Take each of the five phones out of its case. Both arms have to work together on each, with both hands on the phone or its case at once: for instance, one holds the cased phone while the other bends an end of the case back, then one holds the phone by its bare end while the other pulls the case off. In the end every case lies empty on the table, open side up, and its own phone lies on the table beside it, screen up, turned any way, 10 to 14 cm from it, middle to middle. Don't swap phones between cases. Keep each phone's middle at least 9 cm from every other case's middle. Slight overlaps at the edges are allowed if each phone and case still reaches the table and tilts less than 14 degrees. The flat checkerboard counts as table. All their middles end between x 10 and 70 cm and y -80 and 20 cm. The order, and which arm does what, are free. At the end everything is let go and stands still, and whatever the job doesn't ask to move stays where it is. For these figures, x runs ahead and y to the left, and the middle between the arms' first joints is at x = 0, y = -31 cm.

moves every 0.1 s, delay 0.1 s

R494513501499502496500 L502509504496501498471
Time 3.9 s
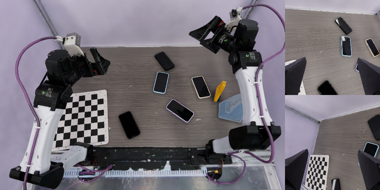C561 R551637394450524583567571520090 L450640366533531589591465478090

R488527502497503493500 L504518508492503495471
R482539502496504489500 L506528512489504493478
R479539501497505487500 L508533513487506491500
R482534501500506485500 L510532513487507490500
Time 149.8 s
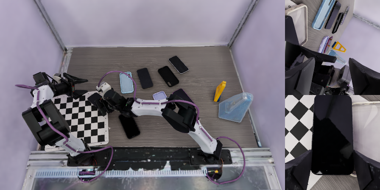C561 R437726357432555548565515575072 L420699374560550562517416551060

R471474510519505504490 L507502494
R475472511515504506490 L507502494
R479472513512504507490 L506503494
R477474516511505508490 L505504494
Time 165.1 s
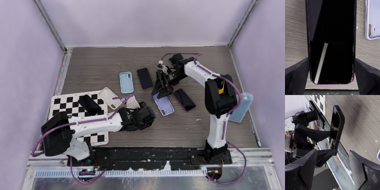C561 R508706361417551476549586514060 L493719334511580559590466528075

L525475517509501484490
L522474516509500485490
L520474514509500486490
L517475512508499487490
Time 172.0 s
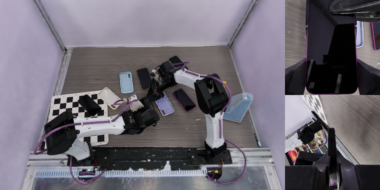C561 R496717359419552475556582490011 L501715340516565574583451525075

R499499498 L502503497
R499499498 L502503497
R499499498 L502503497499501500516
R499499498 L502503497499501500516
R499499498 L502503498498500500514
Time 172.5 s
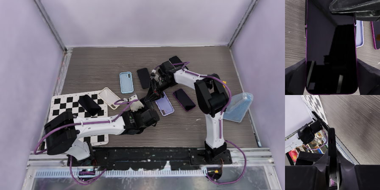C561 R496717358419552474556582489011 L502716339518565573585452522082

R501499503 L496503504498494498500
R503499506 L494501508499491497500
R503499506 L494501508499491497500
R503499506 L495501507499492497500
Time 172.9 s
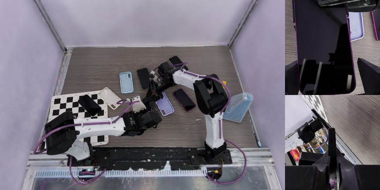C561 R495717357420553472557581488011 L503716337521566572587453518090

R502499505 L496501506499493498500
R502500504 L496500505500495499500
R503501502 L493496502501497501500
R503502501 L490491501
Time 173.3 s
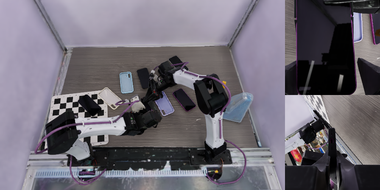C561 R495716358418551474555582488011 L503716338520567572583450524090

R503502499 L487487500
R502502499 L484484499501500503500
R502502498 L483480499501500503500
R502502498 L482480499501500503500
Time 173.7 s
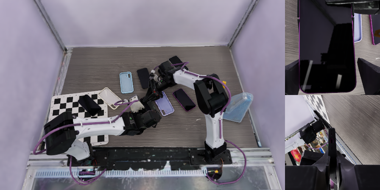C561 R495716358418551474555583488011 L502715338520567572583449524090

R502502498 L485486498501500504500
R501502499 L488491498501501504500
L490494499501501504500
L491496499501501504500
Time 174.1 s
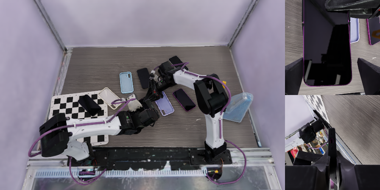C561 R495716358418551473555583488011 L501712338520566572582449525090

L491496499501501504500
L491495499501501504500
L492496500501501504500
L494496500501501503500
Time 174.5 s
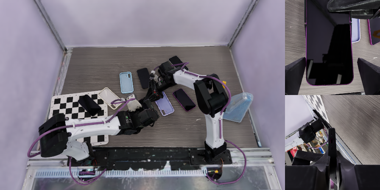C561 R495717358418551473555582488011 L499711338519567572583449525090

L496498501
L498500501
L499500502
hold
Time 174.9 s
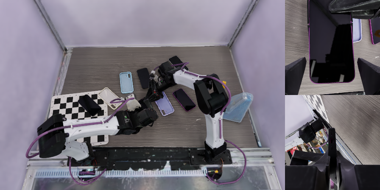C561 R495717358418551473555582488011 L498710337519567572584451524090

hold
hold
hold
hold
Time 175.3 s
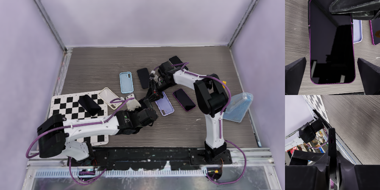C561 R495717358418551473556582488011 L498710338518567572584452524090

L501500500500498499500
L501499500499496498500
L501500500499496498469
L500502499498497498469
L499505498498498500476
L502503499499498498487
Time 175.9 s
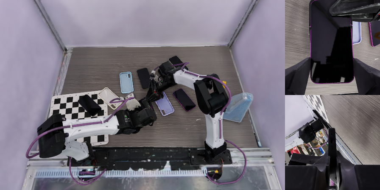C561 R496717358418551473556582488011 L498709338517566573584451525072

L502503499499498498487
L502503499499498498487
R501507501502500501490 L503510499500499499490
R502513501503500501490 L504518499501499499490
R502519501504501502490 L504525499503500500490
R501523499504500502490 L502528499503500500490
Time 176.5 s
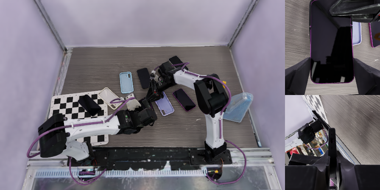C561 R496718358418552474556582489011 L498711338516566573583451525072

R500522500504500502490 L501527498503500500490
R499517501504500503490 L499523499503500501490
R498516501503500503490 L499521499
R498516500502500503490 L498520499502500501490
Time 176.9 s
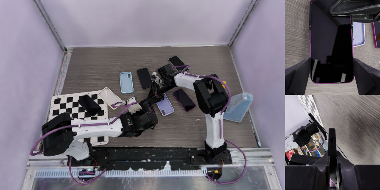C561 R497722358418553477555583492011 L499716338517564575584450524072

R498515500 L498519499
R498515500 L498519498502501501490
R498516499500500502490 L498519498
R499515498 L498517498
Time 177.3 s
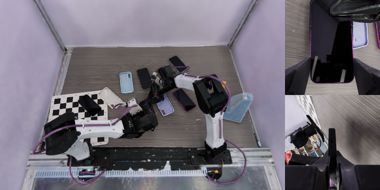C561 R497725359418553479555584495011 L499719339516562577584450522072

R499513497 L498515497
R498510498497500502490 L498512497
R498509497497500502490 L497511497
R498509497497500502490 L497510497
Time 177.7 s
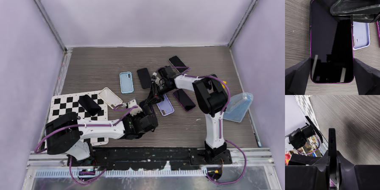C561 R497725359417553480554584496011 L499720339516561577584451522072

R498509497497500502490 L497510497
R498508497497500502490 L497509497
R498506497497500501490 L498506497
R499502497 L498503497
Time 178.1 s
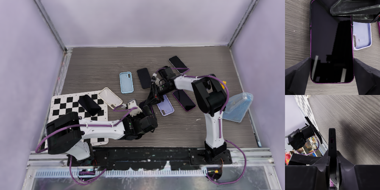C561 R497728359417552480554584495011 L499723339516561577584450522072

R499500498 L499502497
R500499498 L499501498
R500499498 L499501498
R500499498 L499501498
R500499498 L499501498
R500499498 L499501498
R500499498 L499501498
R500499498 L499501498
R500499498 L499501498
L499501498
L499501498
R500498499499499501525
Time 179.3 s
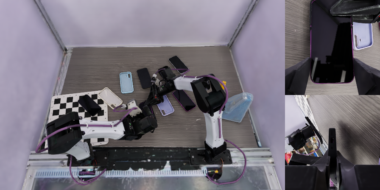C561 R497728359417552480554584494011 L499723339516561577584450522072

R500498499499499501525
R500498499499500501523
R501501501 L501497501
R501502502 L502495502
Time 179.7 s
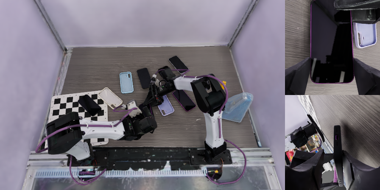C561 R496727358416549478552585493035 L498724337516563576585452522072

R501502502 L502496502
R501502502 L502496502
R501502502 L502496502
R501502502 L502496502
R510499505 L503495498
R519496508 L503494494
R532491511 L504494492
R541486514503500499500 L504492493502498498490
R545481515504498500500 L504490496502497497490
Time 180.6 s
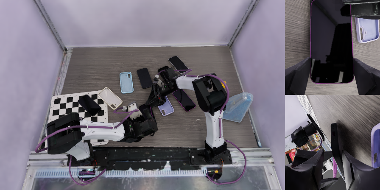C561 R501728359416550478553584489035 L498725334516564575586454521072

R545466514506497501525 L503477500504496505490
R546455511505495501525 L502465504505496513490
R533462503504495501519 L489468505506495519490
R520471497504495500500 L472482505507495524490
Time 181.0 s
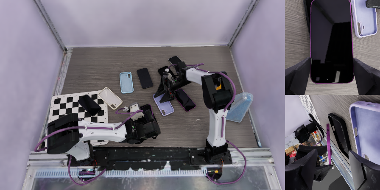C561 R515721366416550481553584490059 L501719332514565575588457521072

R508484490502495500500 L451506502506494529490
R502490490502495500500 L442517500506495533490
R500491494503496500500 L447518501507495530490
R500491496504496500500 L453516502508496527490
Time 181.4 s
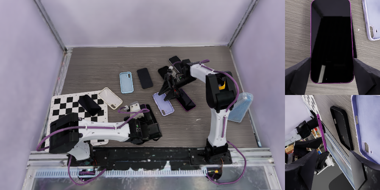C561 R519717366416550480553584489060 L492718330498565576595477522072

R499491498504497500500 L460514504507497523490
R499492500504498500500 L465513505507497518490
R499495501503499500500 L471512506507498513490
L475511506507498511490
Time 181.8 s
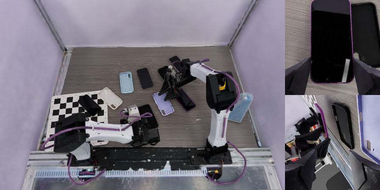C561 R518715365416550479552585494060 L482724329485562577597493524072

R500502501 L479510506506499509490
R500503501 L484508506506499508490
R500503501 L485507506506500507490
R500503501 L487506507506500506490
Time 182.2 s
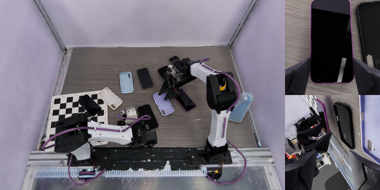C561 R518715365416550479552585494060 L478727328482562577597498524072

R500503501 L487506507506500506490
R500503501 L488505507506500506490
R500503501 L490503507506500505490
R501503501 L492501507506500505490
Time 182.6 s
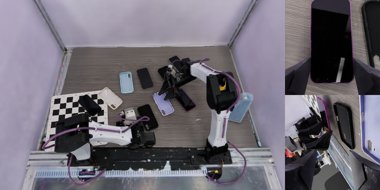C561 R518714365416550479552585494060 L476728328481561577597499524072

R501503501 L493500507506500505490
R500503501 L494500508506500505490
R501503501 L494500508506500505490
R501503501 L494500508506500504490
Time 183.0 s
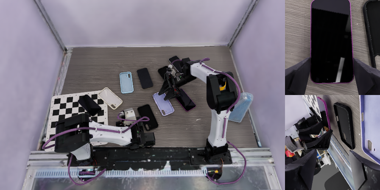C561 R518714365416550479552585495060 L476729328481561577597500524072

R500503501 L494499507506500504490
R501503500 L495498505504499502490
R501503500 L497498503503499501490
R501503500 L498499502
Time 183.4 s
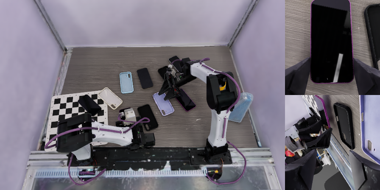C561 R518714365416550479552585495060 L475729330479557580597501524072

R500503500
R500502500
hold
L498501499
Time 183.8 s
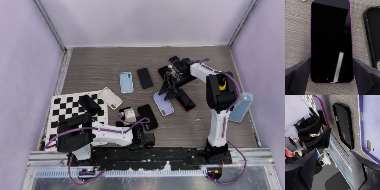C561 R518715365416551479553585494060 L475728330479556580597501525072

hold
hold
hold
hold
hold
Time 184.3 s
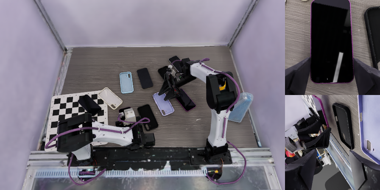C561 R518715365416551479553585494060 L474728330479556580597501525072

hold
R507489498 L500509499
R514478495 L500517499
R524468492 L501518499499500500519
R532461489 L504514500500500498519
R537456487 L508508501500500496517
